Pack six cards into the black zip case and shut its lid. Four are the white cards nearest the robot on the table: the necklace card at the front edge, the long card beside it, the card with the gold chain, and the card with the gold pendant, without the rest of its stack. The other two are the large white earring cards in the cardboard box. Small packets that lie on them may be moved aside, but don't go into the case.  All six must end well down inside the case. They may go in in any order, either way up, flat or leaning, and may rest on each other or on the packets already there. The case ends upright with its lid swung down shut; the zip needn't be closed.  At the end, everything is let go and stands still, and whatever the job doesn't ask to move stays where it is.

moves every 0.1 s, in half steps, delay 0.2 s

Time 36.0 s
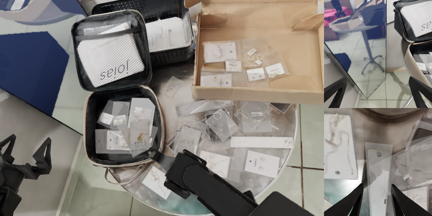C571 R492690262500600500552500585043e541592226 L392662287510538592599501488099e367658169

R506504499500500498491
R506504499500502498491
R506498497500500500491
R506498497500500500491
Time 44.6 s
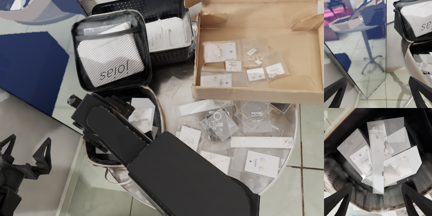C571 R450667290499600506555495584081e508589244 L392662287510538592599501488099e367658169

R542488441
R548492441498498498500
R550504436
R545512435498498500500
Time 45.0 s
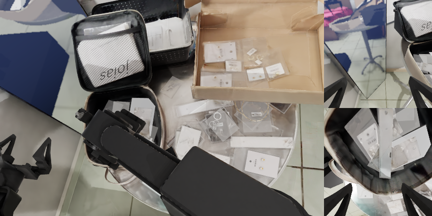C571 R458665279500600504555497584081e521588240 L392662287510538592599501488099e367658169

R547520433496500501500
R546532437e545502473
R542538441498500498500e535506477
R542540443495498497500
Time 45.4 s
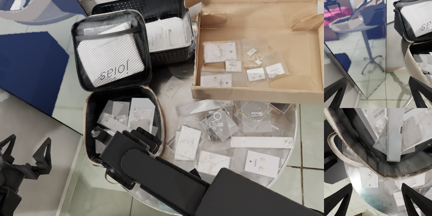C571 R466669268499600503556498583081e531589234 L392662287510538592599501488099e367658169

R534544455
R529544464498500498500
R522538471
R519528479498500498500
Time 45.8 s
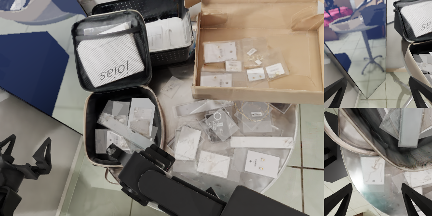C571 R472677260500600501556499583081e536591231 L392662287510538592599501488099e367658169

R520522483
R515520490
R515520494
R514520496
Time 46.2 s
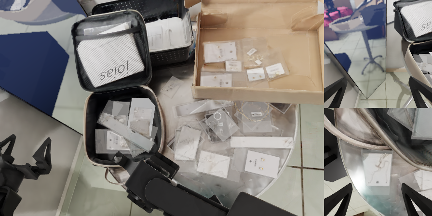C571 R474681256499600500556500583081e536594229 L392662287510538592599501488099e367658169

R514520500
R514520502
R512520500
R510514501
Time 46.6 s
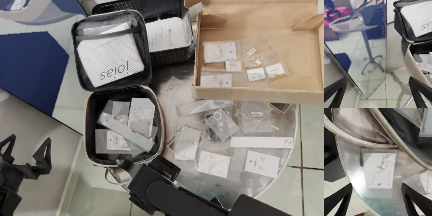C571 R474684256499600500556501583081e536596229 L392662287510538592599501488099e367658169

R508510501
R507504503
R508504503
R506504501
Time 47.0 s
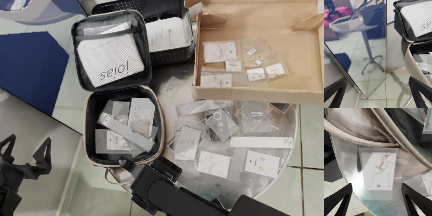C571 R475685255500600499556501583081e536596228 L392662287510538592599501488099e367658169

R506504501
R504502501
R504502501
hold
hold
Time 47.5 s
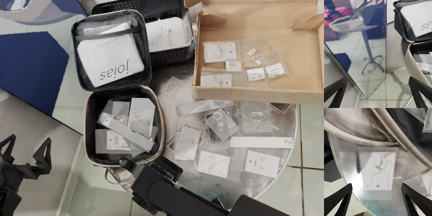C571 R476686256500600500556500583081e536596228 L392662287510538592599501488099e367658169

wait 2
R500504500
R500508500
R500512498500498500500
R499514496
R497512496
R495512497
R493510497
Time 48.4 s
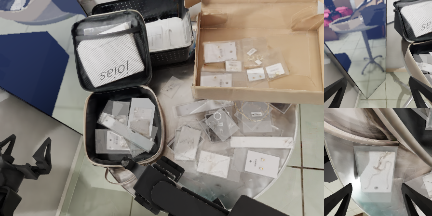C571 R477688256501600500556500583081e536597228 L392662287510538592599501488099e367658169

R492510497
R490510499
R490510499
R492506497
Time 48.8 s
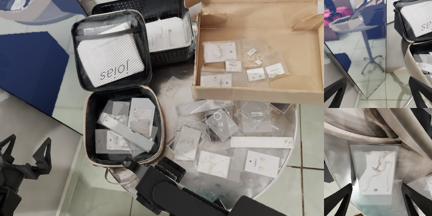C571 R477690256501600500556499583081e536598228 L392662287510538592599501488099e367658169

R492504497
R492504497
R492504497
R492504497
R492504497
R492504497
R492504497
R492504497
R492504497
R492504497
R492504497
R492504497
R492504497498498500495
R492504497498498500495
R492502499500498500491
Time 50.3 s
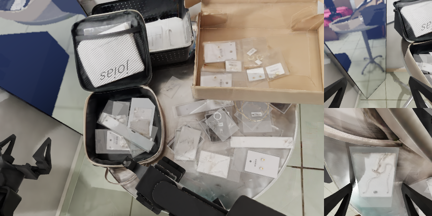C571 R477690256500600500555500583079e535598228 L392662287510538592599501488099e367658169

R494502501500500500491
R496502501500500500491
R498502502500500500491
R500502502500502500491
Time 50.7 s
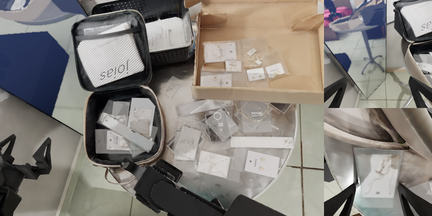C571 R476690255500600499554500584067e535598229 L392662287510538592599501488099e367658169

R500502502500502500491
R502502500500500500491
R502502500500500500491
R504502499500500500491
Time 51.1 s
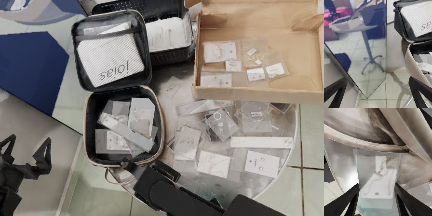C571 R475690255500600500554500584056e535599229 L392662287510538592599501488099e367658169

R504502499500500500495
R504502499500500498495
R504502499500500498495
R504502499500500500506
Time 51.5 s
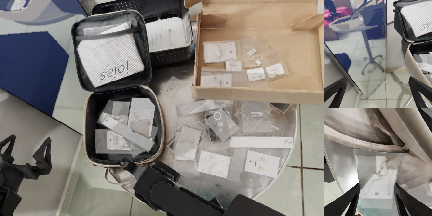C571 R475690255500600500554500584056e535599229 L392662287510538592599501488099e367658169

hold
R504502499
R504502499
R504502499
R504502499
R504502499
R504502499
R504502499
R504502499
R504502499
R504502501
R504482499
R504462499
R504422497
R506390497
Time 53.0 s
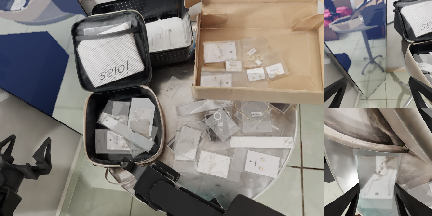C571 R476690254501600499555500584056e536597228 L392662287510538592599501488099e367658169

R495368523507500503500
R480372533507498505500
R461416550507496505500
R452454561505496503500
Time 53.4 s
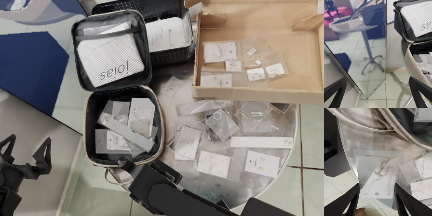C571 R476672255502600498556501583056e538591229 L392662287510538592599501488099e367658169

R445478568
R446478576
R455474583506502501500
R455476583506502501500
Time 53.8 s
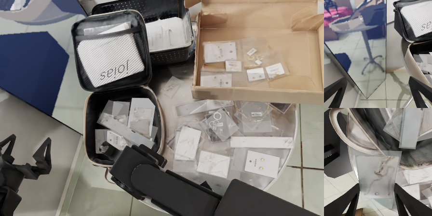C571 R467670264501600497554502584056e531588234 L392662287510538592599501488099e367658169

R455478581
R453478581
R455478581e428474534
R462500572e429488528
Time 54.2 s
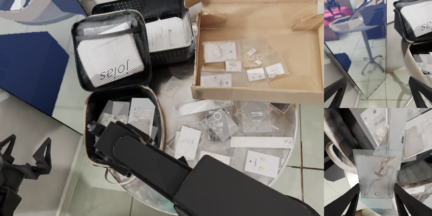C571 R459670277501600498554501584056e519588240 L392662287510538592599501488099e367658169

R474518560
R484532543
R491524520
R494526503
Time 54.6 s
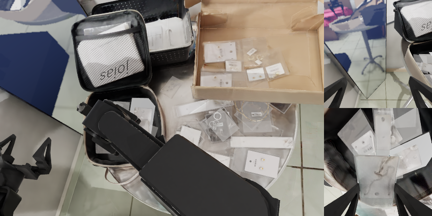C571 R453673288500600501555499584056e509588244 L392662287510538592599501488099e367658169

R496524501
R496526499
R491522495
R492516497
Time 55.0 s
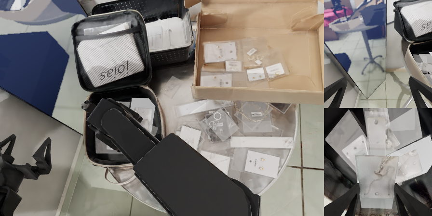C571 R453678289501600501556499583056e505591245 L392662287510538592599501488099e367658169

R492506499
R492506499
R492510497
R489512495
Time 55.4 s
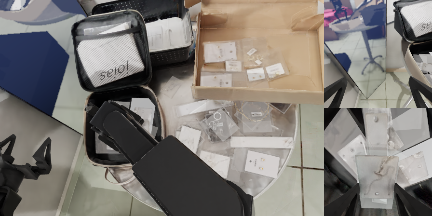C571 R454681289501600501556499583056e503593244 L392662287510538592599501488099e367658169

R489512495
R490506497
R492500499
R492496497
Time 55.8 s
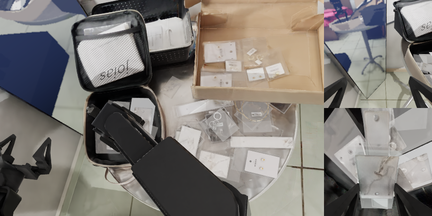C571 R453684289501600500556499583056e502594244 L392662287510538592599501488099e367658169

R492494497
R492494497
R490494497
R492494497
R492496499
R492496499
R494496499
R496496499
hold
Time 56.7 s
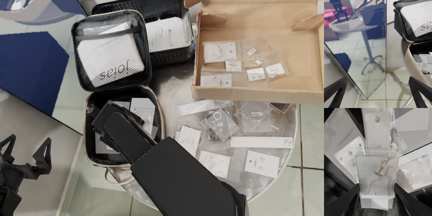C571 R453684289501600500555499583056e502594244 L392662287510538592599501488099e367658169

hold
hold
R503498504
R502498502500500500539
R502500502500500500539
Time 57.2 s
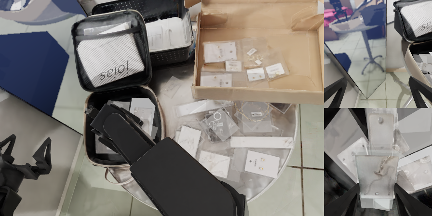C571 R452684288501600500555500584056e502594244 L392662287510538592599501488099e367658169

R502500502500500500528
R502500502500502500508
hold
hold
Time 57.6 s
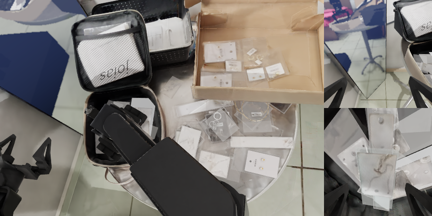C571 R452684288501600500555500584093e502594244 L392662287510538592599501488099e367658169

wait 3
R502476500
R502450500
R503408508
R517378522
R533374536513512506500
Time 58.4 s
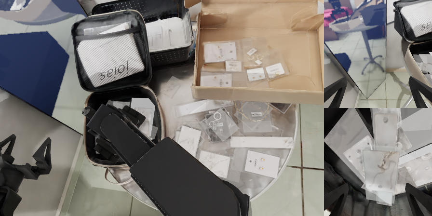C571 R452678287501600498555501584093e505590244 L392662287510538592599501488099e367658169

R544388538520526511500
R557402534518530514500
R562406538518528514500
R563406548520530513500
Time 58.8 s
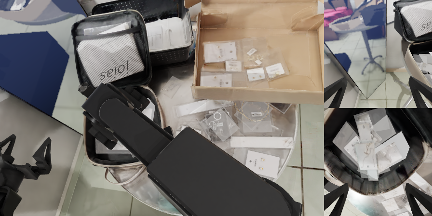C571 R460657294497600508568496574093e517580243 L392662287510538592599501488099e367658169

R568412551520530511500
R567434545518526510500
R562452542516524510500
R558464536513522508500
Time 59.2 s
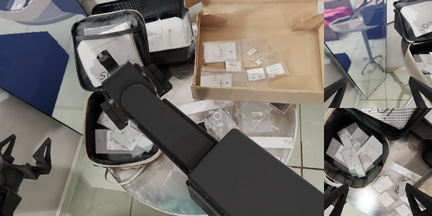C571 R472642304492597522582493558093e528575239 L392662287510538592599501488099e367658169

R560472540513522508500
R567476547513524508500
R578482550511526507500e524512484
R582490549511528507500e522516485
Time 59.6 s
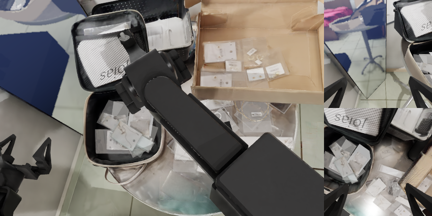C571 R480637311490594532589494546093e533574236 L392662287510538592599501488099e367658169

R581504547511528508500
R582520539507526507500
R564522521503518504500
R562514524505518505500
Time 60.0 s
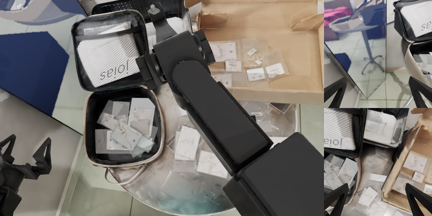C571 R493634321491590543595495531093e535575234 L392662287510538592599501488099e367658169

R565510533507520507500
R580514539507526507500
R562516526505520505500
R554518523501512504500
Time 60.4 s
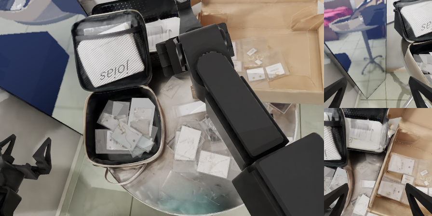C571 R503633328493587549598497520093e536576234 L392662287510538592599501488099e367658169

R557518530501508504500
R577516542501514504500
R551510529500512502500
R543522530504508501500
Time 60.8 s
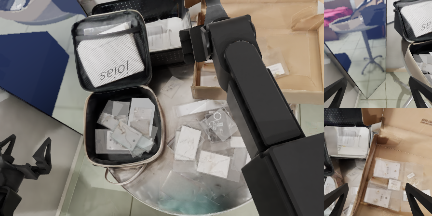C571 R514635334493586551599499515093e534577235 L392662287510538592599501488099e367658169

R541536535508502501500
R542538528502506500500
R531558508504508499500
R518570497508506501500e493548497
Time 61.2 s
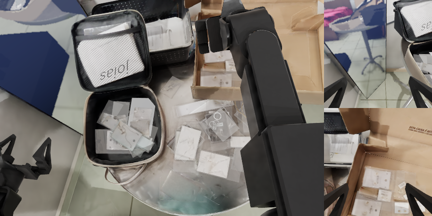C571 R520638340492583555599500514093e529579237 L392662287510538592599501488099e367658169

R502580488504500501500
R498570488505502503500
R495546495504502501500
R488534498504500501500
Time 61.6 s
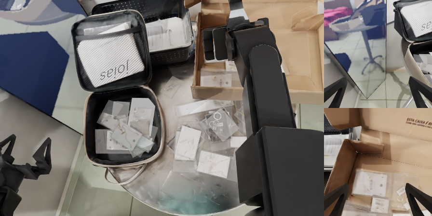C571 R523649340493579562599499512093e527584238 L392662287510538592599501488099e367658169

R488532498
R489534493502498500500
R493532495
R493534491502500502500
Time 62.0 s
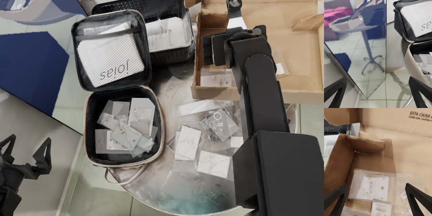C571 R521652341493576565599499512093e526587237 L392662287510538592599501488099e367658169

R493530493
R491532491502500500500
R491524495
R489518493
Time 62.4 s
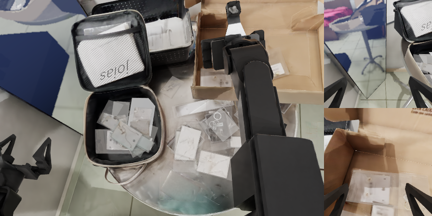C571 R522655341494574567599499510093e526589237 L392662287510538592599501488099e367658169

R489514495
R489512495
R489512495
R489512495
R491510495
R492508497
